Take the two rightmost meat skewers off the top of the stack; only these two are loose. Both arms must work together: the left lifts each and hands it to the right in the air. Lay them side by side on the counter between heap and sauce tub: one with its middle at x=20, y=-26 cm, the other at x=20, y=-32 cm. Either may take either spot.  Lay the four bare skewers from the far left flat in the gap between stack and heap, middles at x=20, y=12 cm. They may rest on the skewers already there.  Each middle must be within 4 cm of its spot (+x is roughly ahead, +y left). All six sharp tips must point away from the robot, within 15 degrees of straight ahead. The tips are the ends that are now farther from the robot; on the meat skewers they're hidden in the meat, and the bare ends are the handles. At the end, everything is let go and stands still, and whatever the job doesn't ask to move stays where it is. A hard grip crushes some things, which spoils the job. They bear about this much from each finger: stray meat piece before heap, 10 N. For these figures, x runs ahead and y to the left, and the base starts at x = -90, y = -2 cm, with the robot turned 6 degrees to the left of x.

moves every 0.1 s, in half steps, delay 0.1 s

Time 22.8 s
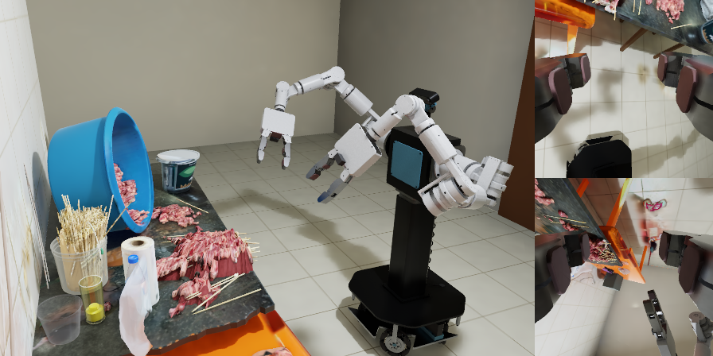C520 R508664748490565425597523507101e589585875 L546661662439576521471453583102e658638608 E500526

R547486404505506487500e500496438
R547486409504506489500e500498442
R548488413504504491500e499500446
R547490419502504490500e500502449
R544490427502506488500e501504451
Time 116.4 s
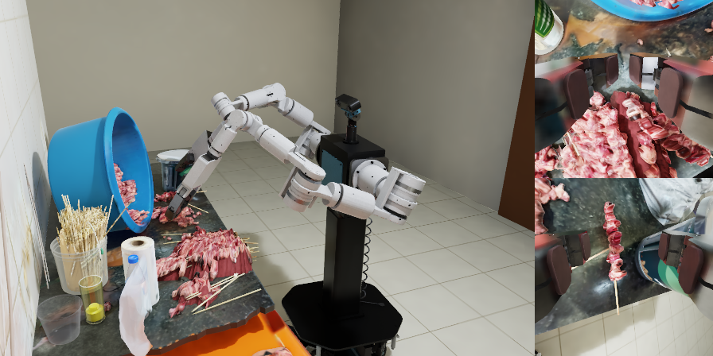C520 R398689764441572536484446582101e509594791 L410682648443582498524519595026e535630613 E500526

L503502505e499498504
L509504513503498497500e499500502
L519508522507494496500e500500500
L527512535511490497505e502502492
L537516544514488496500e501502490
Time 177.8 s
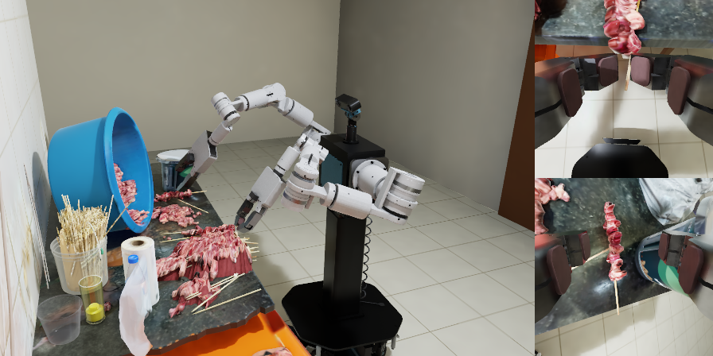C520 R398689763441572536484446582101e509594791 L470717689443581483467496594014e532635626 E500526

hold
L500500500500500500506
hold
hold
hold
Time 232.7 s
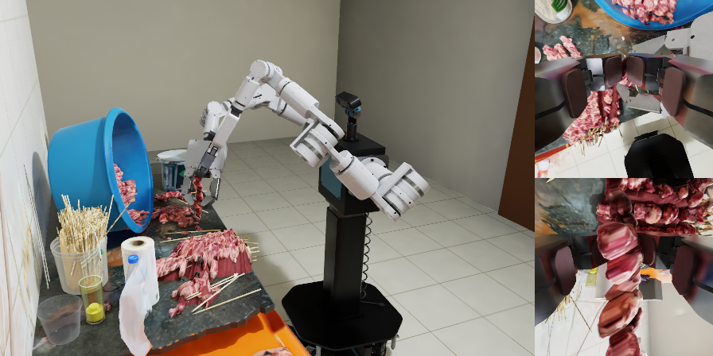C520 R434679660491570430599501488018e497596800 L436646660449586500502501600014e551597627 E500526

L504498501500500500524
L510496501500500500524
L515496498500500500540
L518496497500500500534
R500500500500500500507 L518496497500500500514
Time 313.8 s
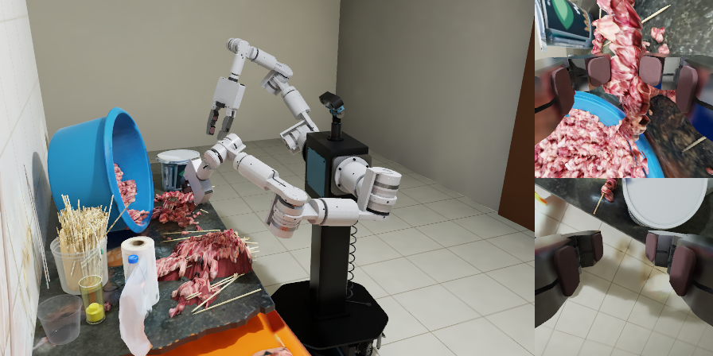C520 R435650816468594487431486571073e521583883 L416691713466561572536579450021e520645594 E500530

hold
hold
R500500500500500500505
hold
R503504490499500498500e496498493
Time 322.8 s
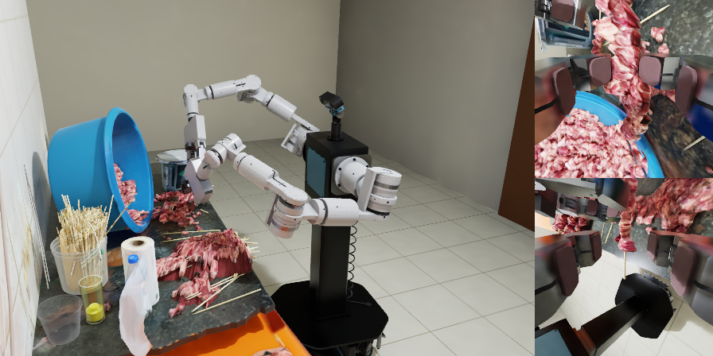C520 R425676732513575436454562563069e481592845 L416691713466561572536579450021e520645594 E500530

hold
R500500500500500500505
hold
hold
hold
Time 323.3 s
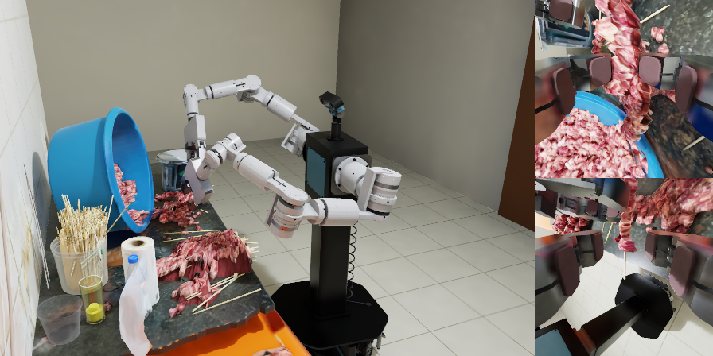C520 R425676732513575436454562563070e481592845 L416691713466561572536579450021e520645594 E500530

hold
hold
hold
R500500500500500500505
hold
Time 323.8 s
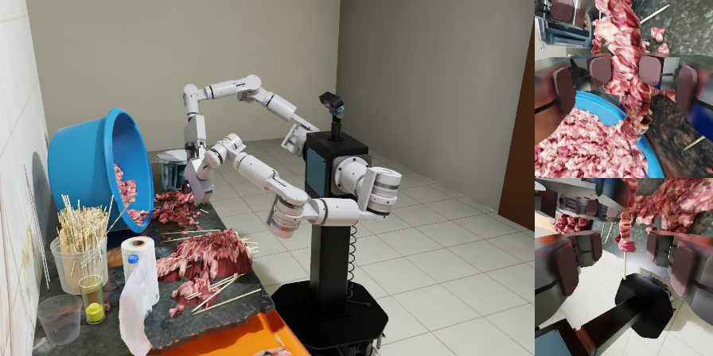C520 R425676732513575436454562563073e481592845 L416691713466561572536579450021e520645594 E500530

hold
hold
R500500500500500500505
hold
hold
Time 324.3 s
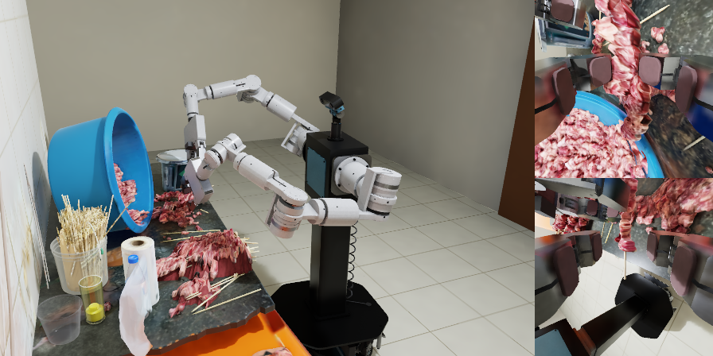C520 R425676732513575436454562563068e481592845 L416691713466561572536579450021e520645594 E500530

hold
R500500500500500500505
hold
hold
hold
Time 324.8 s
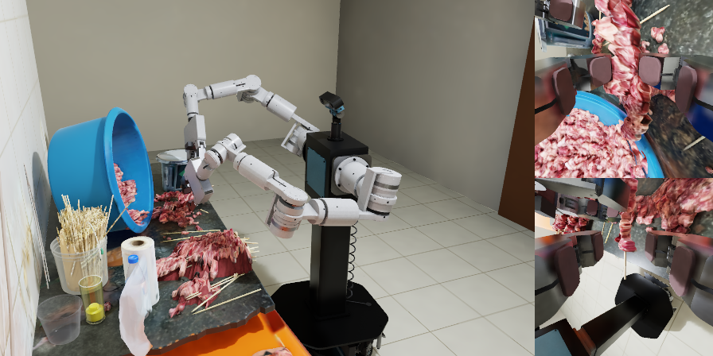C520 R425676732513575436454562563070e481592845 L416691713466561572536579450021e520645594 E500530

hold
hold
hold
R500500500500500500505
hold
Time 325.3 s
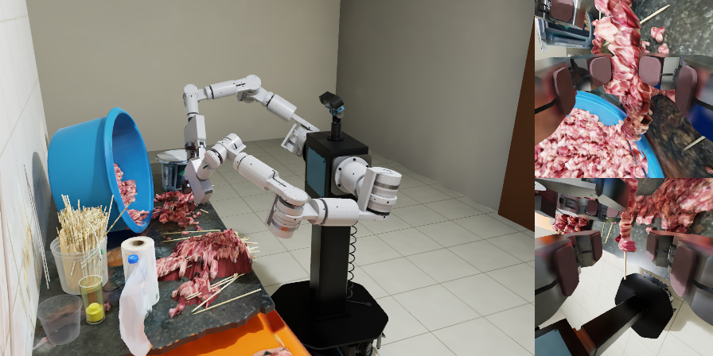C520 R425676732513575436454562563073e481592845 L416691713466561572536579450021e520645594 E500530

hold
hold
R500508492500500500496
R498516483500500500493
R498520479
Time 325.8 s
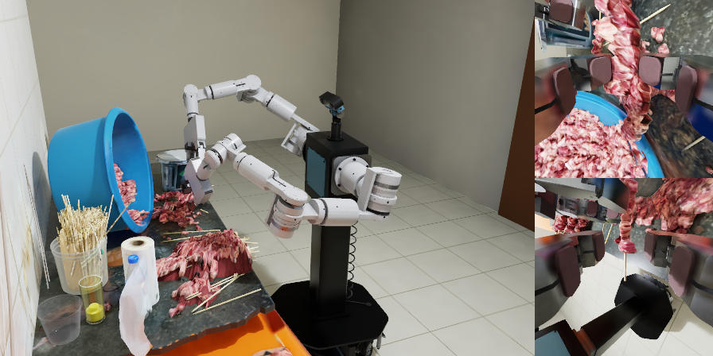C520 R424677730512576436454562564062e480593844 L416691713466561572536579450021e520645594 E500530

R497520479
R499518481500500500505
R498518483
R500516485
R499512487
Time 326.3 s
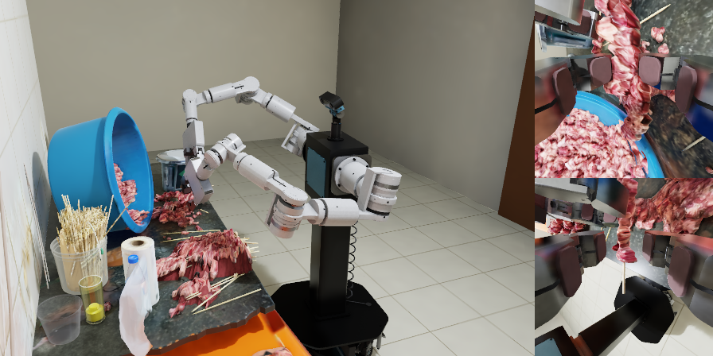C520 R423682726512576436454562564061e478594842 L416691713466561572536579450021e520645594 E500530

R501510490500500500494
R503512490500500500489
R503512490
R503510490500500500505
R502510492
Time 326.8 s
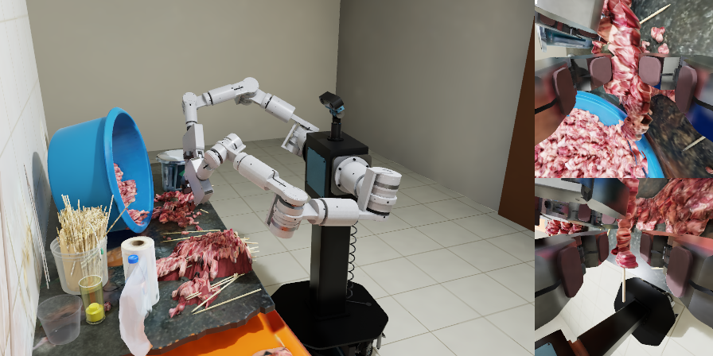C520 R423685723512576436454562564055e478595840 L416691713466561572536579450021e520645594 E500530

R502508492
R502508494
R502506494500500500506
R502506494
R501506496
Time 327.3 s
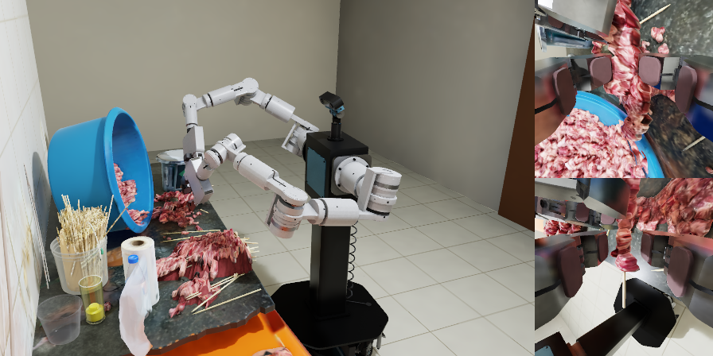C520 R424687722512576436454562564053e477595840 L416691713466561572536579450021e520645594 E500530

R501506498
R501504496500500500496
R501504496500500500494
R501504498
R503504497
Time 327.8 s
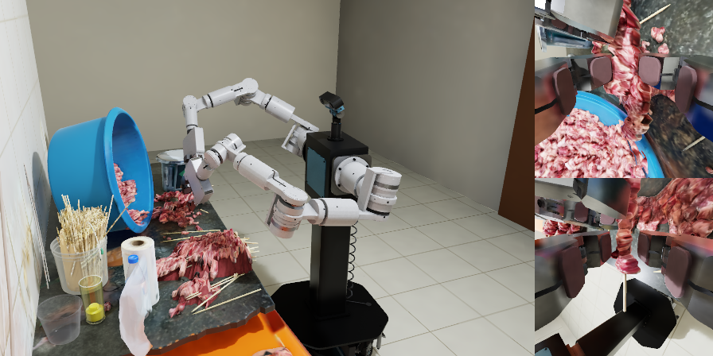C520 R424688721512576436454562564042e477595839 L416691713466561572536579450021e520645594 E500530

R501504496500500500506
R501504498
R501504496
R501504496
R501504498500500500506
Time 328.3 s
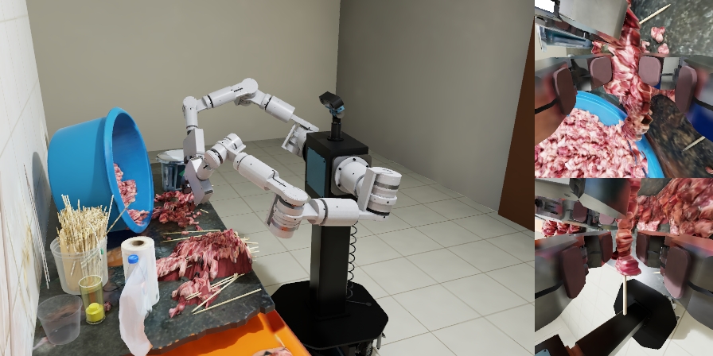C520 R424689720512576436454562564048e477595839 L416691713466561572536579450021e520645594 E500530

R501504498
R501504496
R501502496
R501502498500498500506
hold
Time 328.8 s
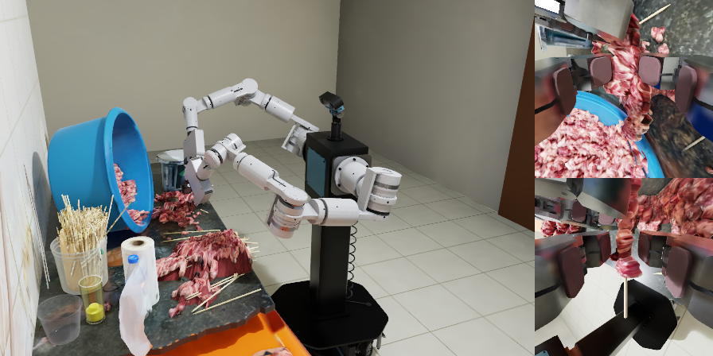C520 R425690719513576436454562564048e477596839 L416691713466561572536579450021e520645594 E500530

hold
hold
R500500500500500500506
hold
hold
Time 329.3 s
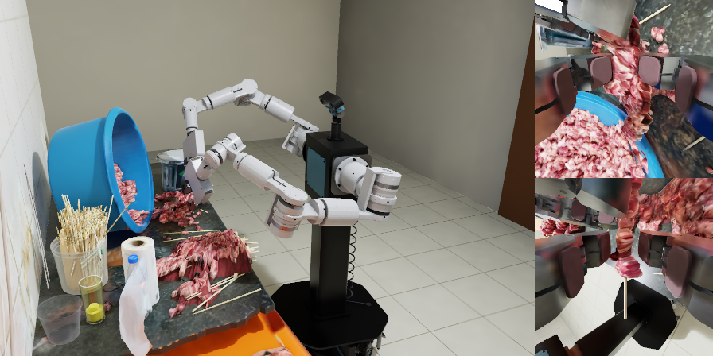C520 R424690719513576436454562564045e476596838 L416691713466561572536579450021e520645594 E500530

hold
R500500500500500500506
hold
hold
hold
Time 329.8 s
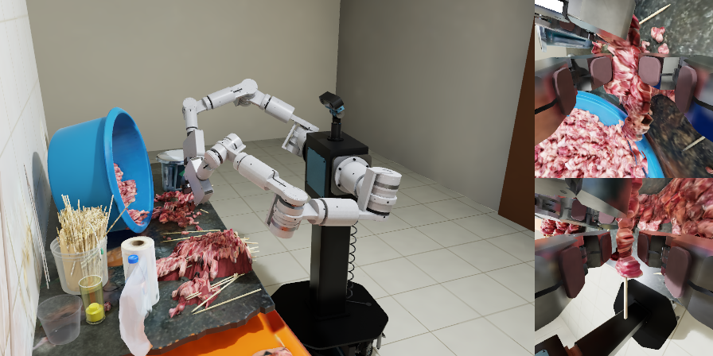C520 R424690719513576436454562564042e476596838 L416691713466561572536579450021e520645594 E500530

R500500500500500500505
hold
hold
hold
R499500502500500500505
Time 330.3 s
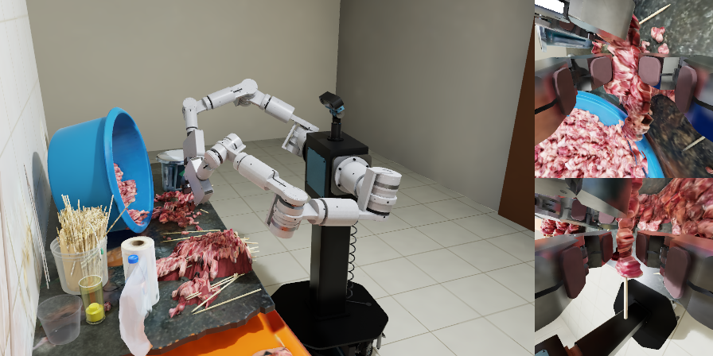C520 R424690719513576436454562564045e476596838 L416691713466561572536579450021e520645594 E500530

hold
hold
hold
hold
hold
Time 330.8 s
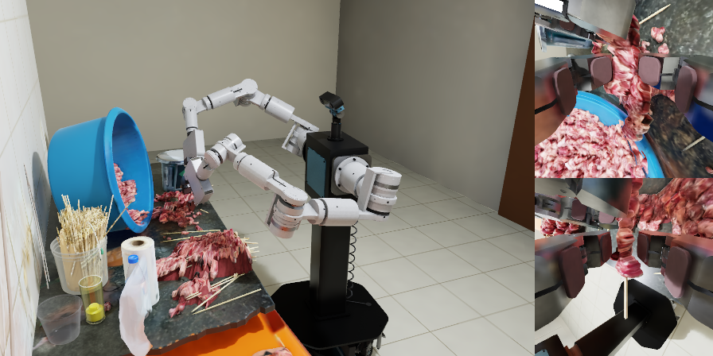C520 R424690719513576436454562564048e476596838 L416691713466561572536579450021e520645594 E500530

hold
hold
hold
hold
hold
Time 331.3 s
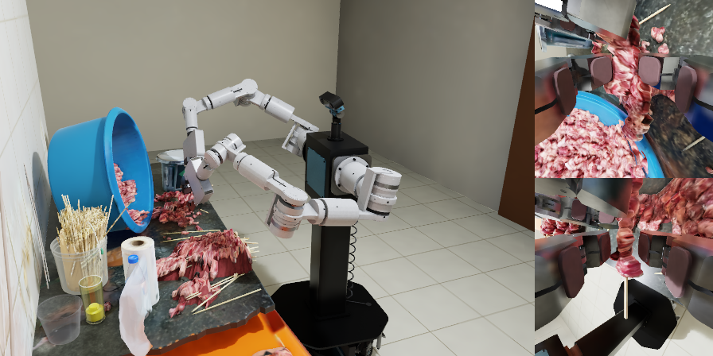C520 R425690719513576436454562564047e476596838 L416691713466561572536579450021e520645594 E500530

hold
hold
R500500500500500500505
hold
hold
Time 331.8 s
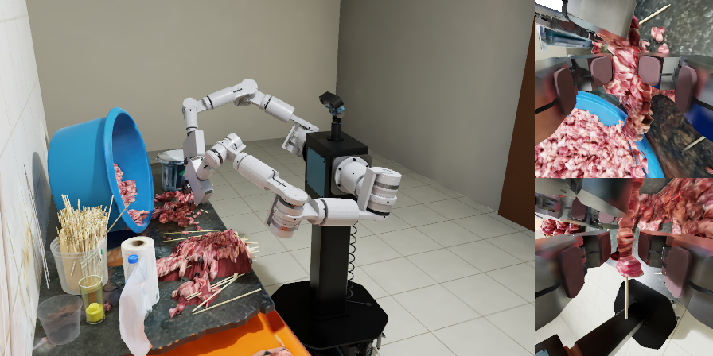C520 R425690719513576436454562564044e476596838 L416691713466561572536579450021e520645594 E500530

hold
R500500500500500500506
hold
hold
hold
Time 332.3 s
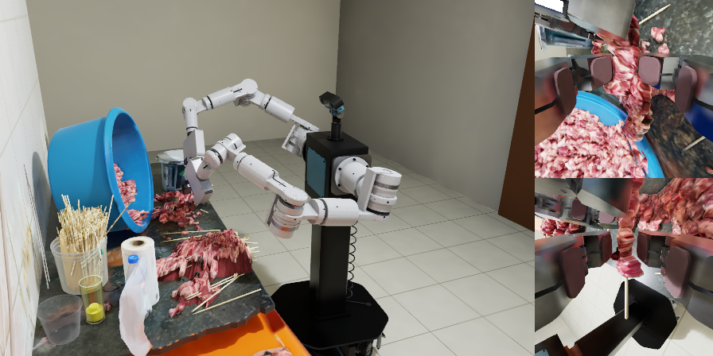C520 R425690719513576436454562564042e476596838 L416691713466561572536579450021e520645594 E500530

R501500498500500500506
hold
hold
hold
R500500500500500500506
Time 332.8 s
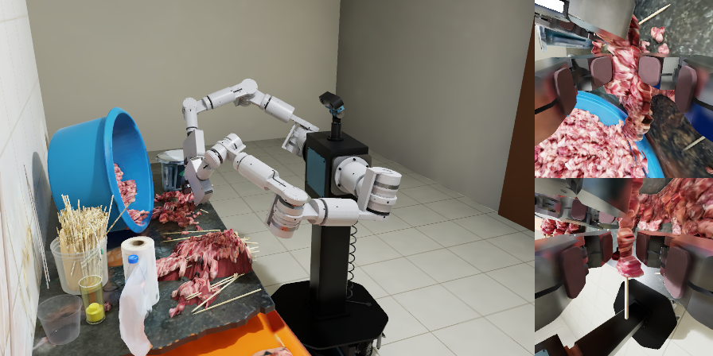C520 R425690719513576436454562564046e476596838 L416691713466561572536579450021e520645594 E500530

hold
hold
hold
R500500500500500500506
hold
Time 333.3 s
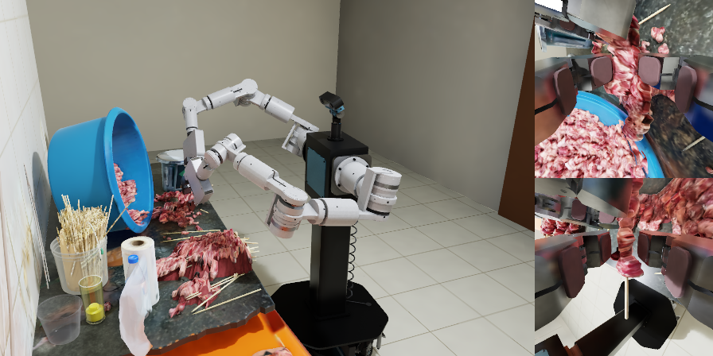C520 R425690719513576436454562564048e476596838 L416691713466561572536579450021e520645594 E500530

hold
hold
R500500500500500500506
hold
hold
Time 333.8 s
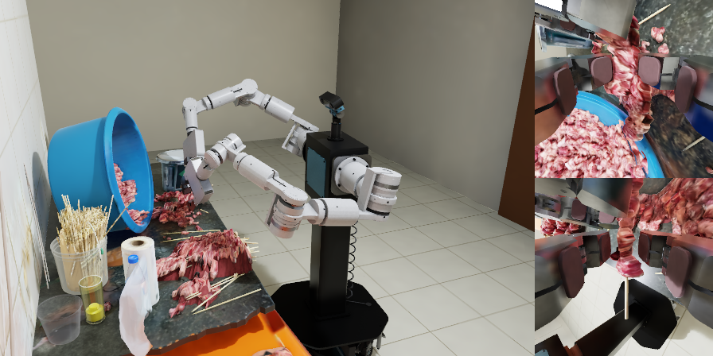C520 R425690719513576436454562564045e476596838 L416691713466561572536579450021e520645594 E500530

hold
R500500500500500500506
hold
hold
hold
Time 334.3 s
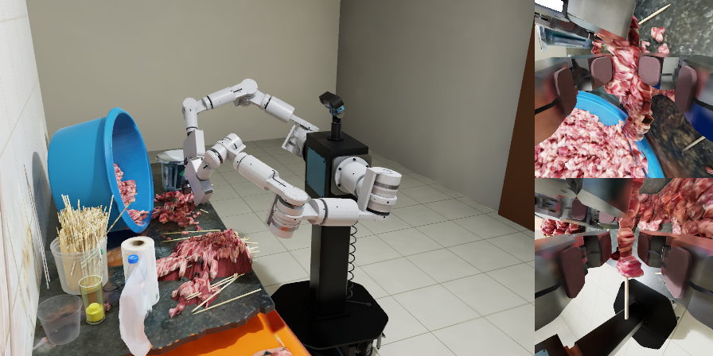C520 R425690719513576436454562564042e476596838 L416691713466561572536579450021e520645594 E500530

hold
hold
hold
hold
hold
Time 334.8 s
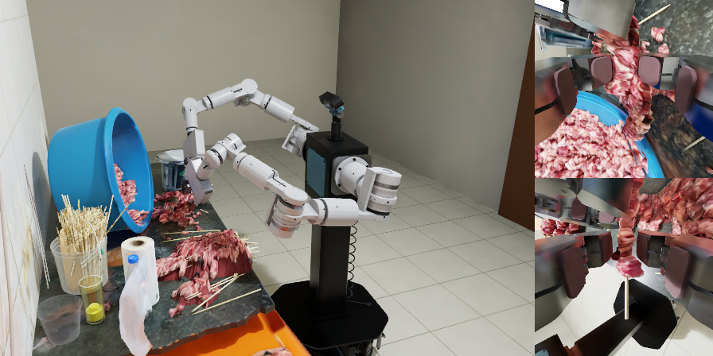C520 R425690719513576436454562564043e476596838 L416691713466561572536579450021e520645594 E500530

R500500500500500500505
hold
hold
hold
R500500500500500500506
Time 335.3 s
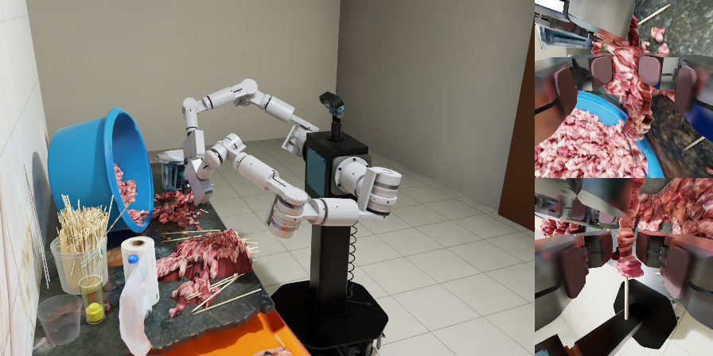C520 R425690719513576436454562564047e476596838 L416691713466561572536579450021e520645594 E500530

hold
hold
hold
R500500500500500500506
hold
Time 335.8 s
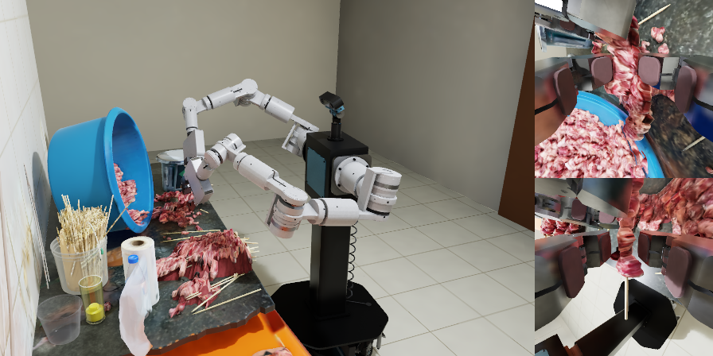C520 R425690719513576436454562564048e476596838 L416691713466561572536579450021e520645594 E500530

hold
hold
R500500500500500500506
hold
hold
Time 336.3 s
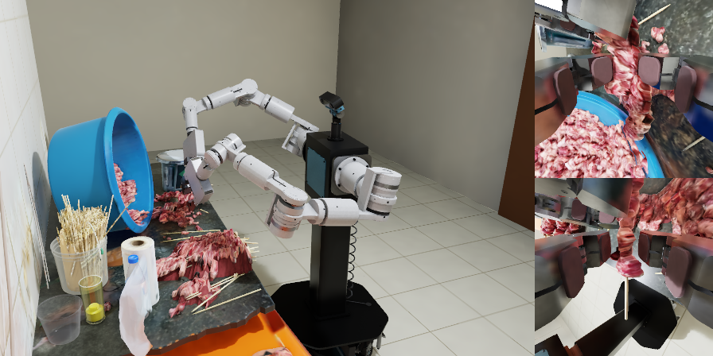C520 R425690719513576436454562564045e476596838 L416691713466561572536579450021e520645594 E500530

hold
R500500500500500500505
hold
hold
hold
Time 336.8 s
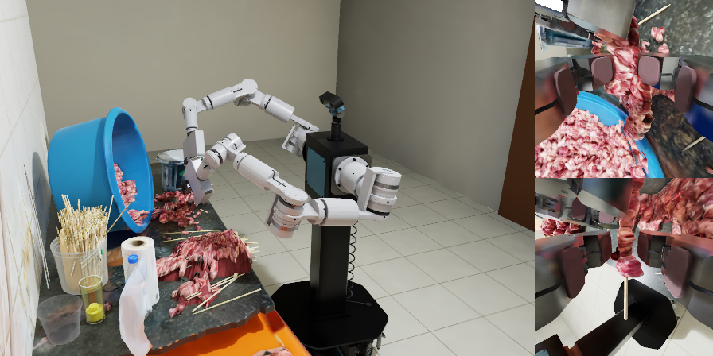C520 R425690719513576436454562564041e476596838 L416691713466561572536579450021e520645594 E500530

R500500500500500500505
hold
hold
R500502500500500500489
R501504498500500500492
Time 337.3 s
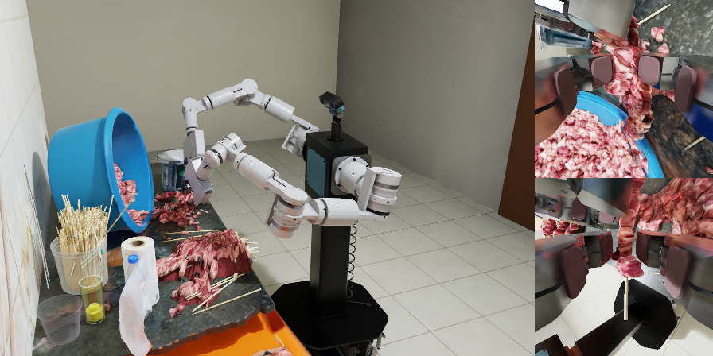C520 R425690719513576436454562564029e476596838 L416691713466561572536579450021e520645594 E500530

R501502498500500500509
R501502498500500500491
R501504496500500500489
R501504496
R501504498
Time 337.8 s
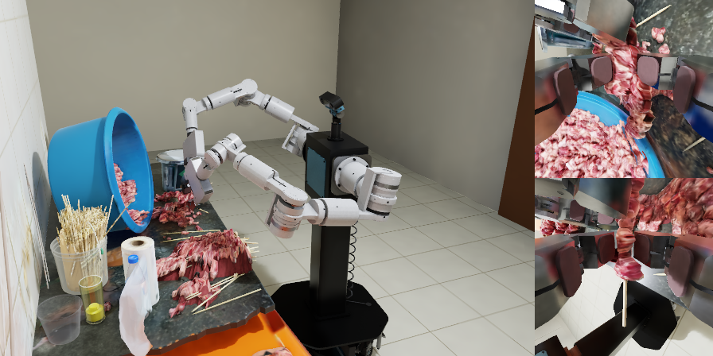C520 R424691719512576436454562564023e476596838 L416691713466561572535579450021e520645594 E500530

R501502498500500500495
R501504496500500500495
R501504496500500500506
hold
hold
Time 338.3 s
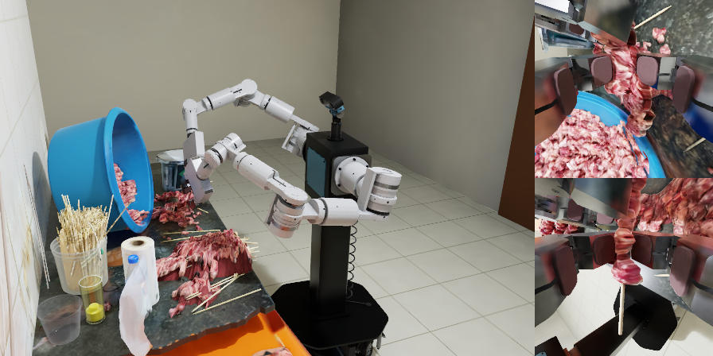C520 R424691718513576436454562564017e476596838 L416691713466561572535579450021e520645594 E500530

hold
hold
hold
L501498496500500500508
L504496493500500500508
L505492491500500500509
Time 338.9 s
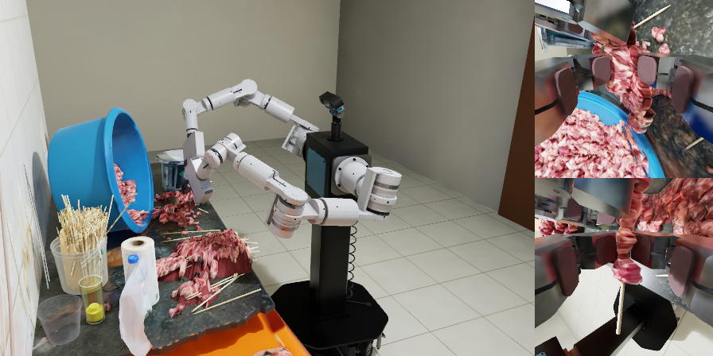C520 R425691718513576436454562564017e476596838 L416690713466561572536579450024e520644594 E500530

L505492491499500502515
L505492491500500500510
L505492489500500500511
L504486485500500500513
L507482481500500500512
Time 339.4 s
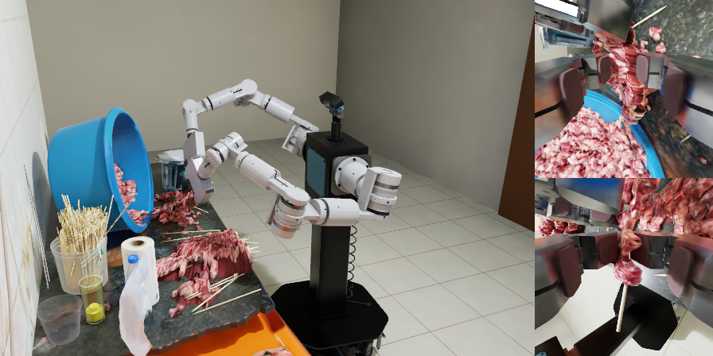C520 R425692718513576436454562564016e476596838 L417688710466561572535579449050e522644592 E500530

L510482480500500500516
L508482477500500500512
L510482480
L510482480
L510482480
